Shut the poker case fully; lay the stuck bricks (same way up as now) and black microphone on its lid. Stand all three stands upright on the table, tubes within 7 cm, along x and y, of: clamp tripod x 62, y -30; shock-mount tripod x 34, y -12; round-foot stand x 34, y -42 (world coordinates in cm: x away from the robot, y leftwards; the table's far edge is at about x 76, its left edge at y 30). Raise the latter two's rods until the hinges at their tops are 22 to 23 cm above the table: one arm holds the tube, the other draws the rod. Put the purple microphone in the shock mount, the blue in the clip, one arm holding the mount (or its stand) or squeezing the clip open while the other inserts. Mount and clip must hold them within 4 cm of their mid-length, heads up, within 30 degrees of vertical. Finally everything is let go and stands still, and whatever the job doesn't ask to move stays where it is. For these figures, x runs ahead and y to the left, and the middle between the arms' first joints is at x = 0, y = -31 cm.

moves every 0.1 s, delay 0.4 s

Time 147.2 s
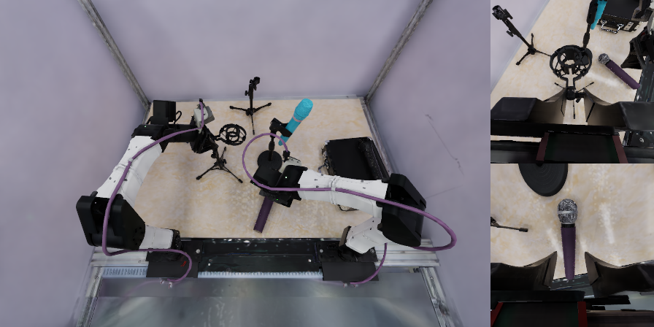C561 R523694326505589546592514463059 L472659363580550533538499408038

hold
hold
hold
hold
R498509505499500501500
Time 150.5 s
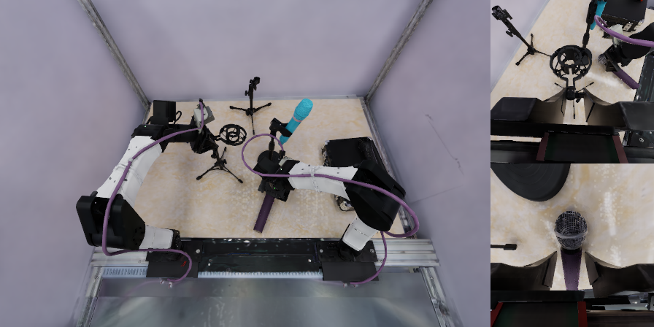C561 R521710334499594534592514463059 L472659363580550532538499408038

R500499501500500500460
R500499501500500500460
R500499501500500500460
R499499500500500500460
hold
hold
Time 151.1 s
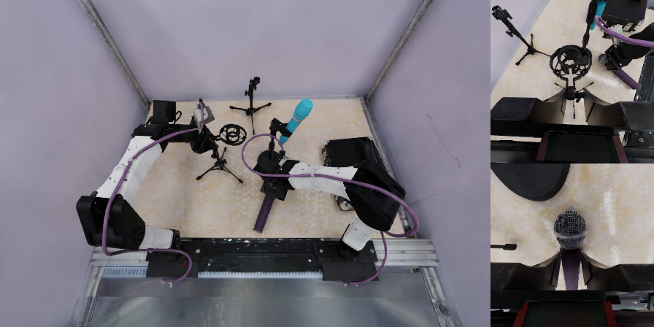C561 R521710334500594534592514463041 L472659363580550533538499408037

R500492501502501499490
R500484501503501499490
R500470502506502498490
R500457503509502497490
R497444505513502497490
R497437508515504498490
R500443508514505498490
R504453506512505498490
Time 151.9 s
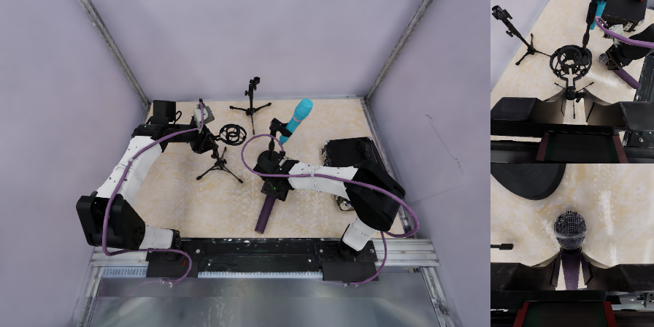C561 R522709332503594534593510464041 L472659363580550533538499408037

R507468505509505498490
R506478504507504499490
R503482505506504500490
R500482506506503502490
R498482507506503503490
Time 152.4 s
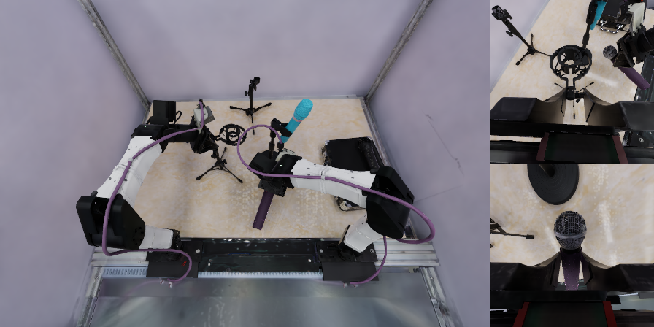C561 R520694333505590544593511465041 L472659363580550533538499408037

R496482507507503503490
R496484506506502503490
R497488504505502502490
R500495502
hold
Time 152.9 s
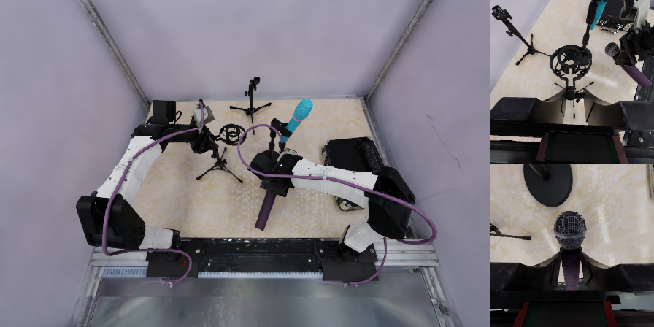C561 R522692333508589545593510463041 L472659363580550533538499408037

R501502500
R500503500
R500502500
R500502500
R500502500
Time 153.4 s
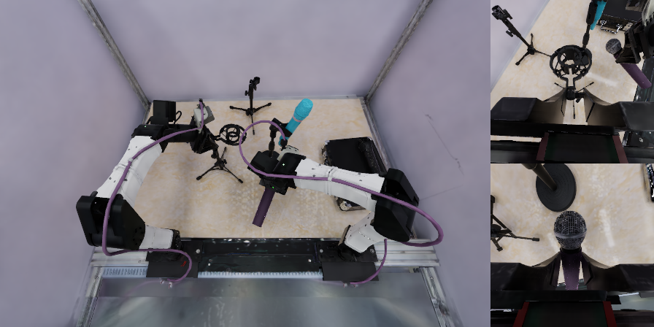C561 R521689335507587549592514462041 L472659363580550533538499408037

R500502500
R500502500
R499502500
R499502500
R499502500
R500502500
R500502500
R499502500
R499502500
R500502500
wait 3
R496492501503498501490
R492484503506497501490
R485466508514494502490
R478450512521492503490
R476438515527490503490
R477431518530490504490
R480425521531491504490
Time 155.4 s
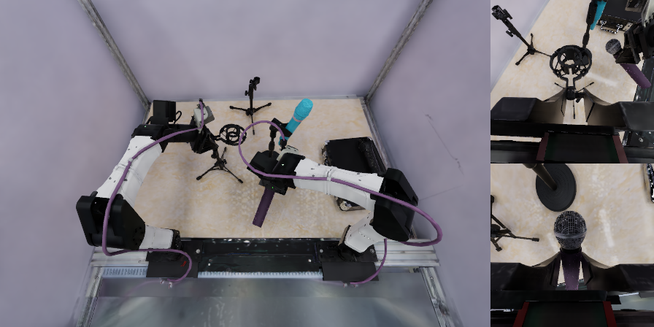C561 R520687335506586551592515464041 L472659363580550533538499408037

R481423524532492505490
R481421526532492505490
R481421527533491505490
R482418529533491506490
R482414530533491507490
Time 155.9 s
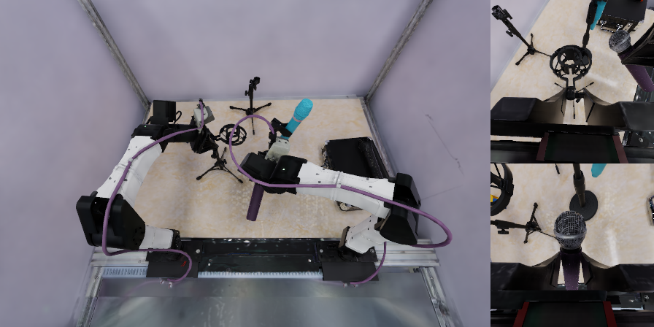C561 R509669339494569572595525484041 L472659363580550533538499408037

R487430523526494507490
R488429525526494508490
R489426527526493508490
R488417532529491509490
R494430526524494509490
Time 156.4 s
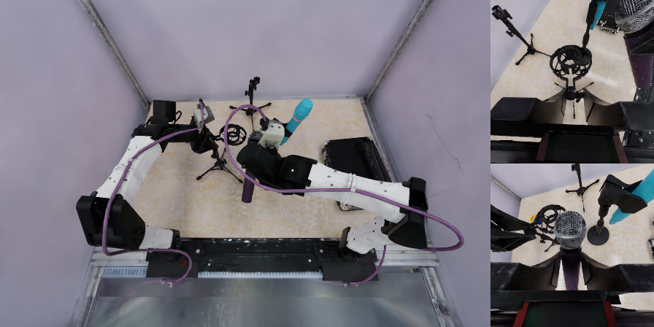C561 R502649347481543588595530506041 L472659363580550533538499408037

R492425526525492510490
R490420526526489511490
R491431520521490510490
R490424524524489511490
R487425526526487510490
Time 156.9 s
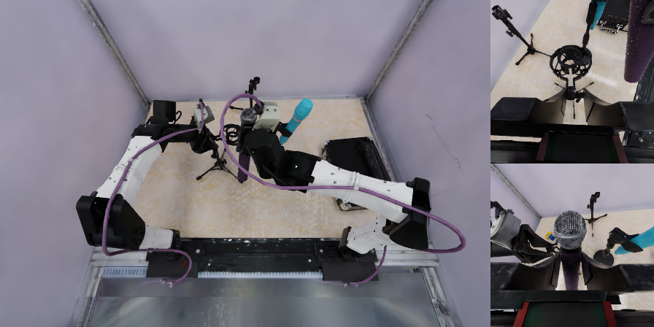C561 R498634356473522594594528521041 L472659363580550533538499408037

R484424533528484509490
R486433539528482507490
R488442536527481506490
R490452525524482505490
R488468511520484505490
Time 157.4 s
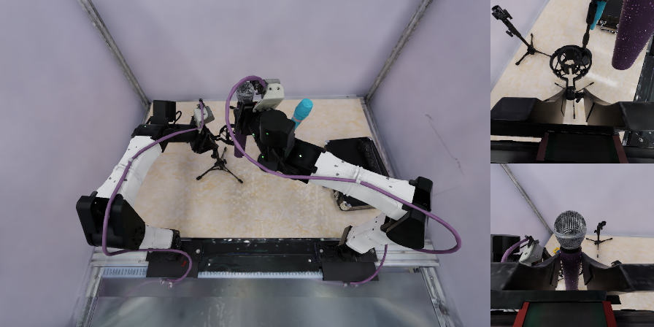C561 R495616368463500593589527536041 L472659363580550533538499408037

R487477500517487506490
R489483494514489506490
R493489495512492506490
R496497496509494504490
R497498497508495504490
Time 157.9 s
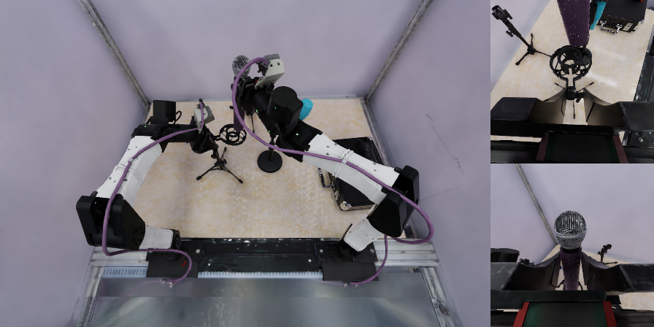C561 R493609381451484586583521552041 L472659363580550533538499408037

R498498497507496504490
R498497496507497504490
R499497496506497504490
R499497496506497503490
R499495496506497503490
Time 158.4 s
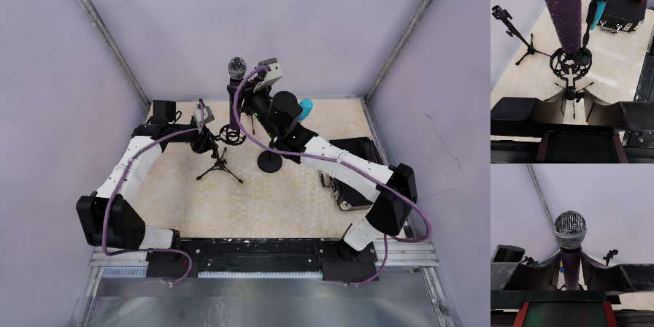C561 R491611380447479582580520557041 L472659363580550533538499408037

R499493496506497503490
R499491496506497503490
R499491496506497503490
R499492496505497503490
R500492497505498503490
